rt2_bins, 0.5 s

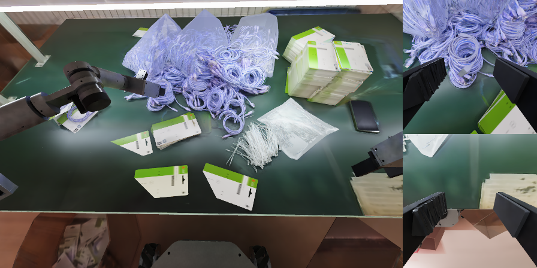R 339 -443 136, -2 1 -100, 0 -100 -1, 72. L 661 197 108, 62 -21 -76, -32 -95 0, 72. Camera 194 -9 552, 52 3 -86, 2 -100 -2

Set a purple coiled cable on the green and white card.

0 128 128 128 128 128 128 0 168 101 113 128 128 130 169
